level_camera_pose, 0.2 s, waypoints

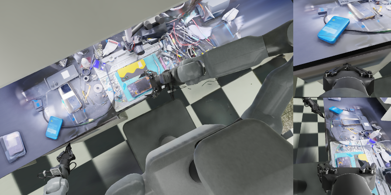R -21 984 185, -60 80 -5, -31 -17 93, 89. L -439 1202 -106, -13 75 65, 98 -1 20, 0. Camera 1144, 0 99 13, 100 0 0
R495746296440580495469483593089 L390800224487575565598499520000

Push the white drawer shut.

L389800226487574566598500520000
